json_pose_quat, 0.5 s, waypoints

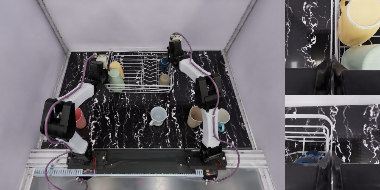R 590 -163 115, 83 -3 -55, -2 -100 1, 2. L 433 240 119, 81 -1 -59, -3 -100 -1, 3. Camera -174 12 952, 50 1 -86, 0 -100 -1
{"right": {"position": [0.590, -0.163, 0.115], "rotation": [0.011, 0.881, -0.007, 0.473], "gripper": 0.002}, "left": {"position": [0.433, 0.240, 0.119], "rotation": [0.000, -0.892, 0.016, -0.452], "gripper": 0.003}}

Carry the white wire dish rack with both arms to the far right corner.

{"right": {"position": [0.592, -0.165, 0.153], "rotation": [0.011, 0.872, -0.009, 0.490], "gripper": 0.000}, "left": {"position": [0.436, 0.238, 0.157], "rotation": [-0.005, -0.875, 0.013, -0.485], "gripper": 0.000}}
